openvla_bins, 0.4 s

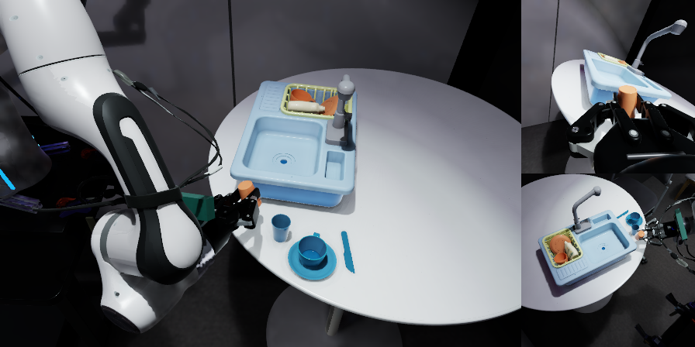R -26 41 807, 51 -51 69, 83 9 -55, 35. Camera 686, 0 -72 -70

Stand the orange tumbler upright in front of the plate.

126 131 128 95 157 93 0
